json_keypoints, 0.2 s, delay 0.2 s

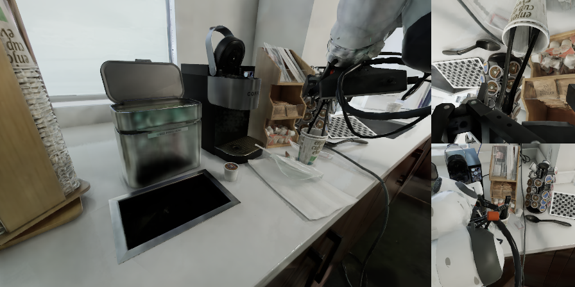R 501 -89 245, 32 -64 -70, 79 59 -18, 88. Camera 273 481 331, 73 -54 -42, -57 -82 4
{"arm": {"points": [462.8, -11.5, 328.6, 458.4, -120.3, 254.9, 543.4, -57.1, 235.2]}}

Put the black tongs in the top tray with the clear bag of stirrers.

{"arm": {"points": [492.5, -15.5, 296.9, 472.8, -128.9, 233.2, 572.7, -89.6, 223.7]}}
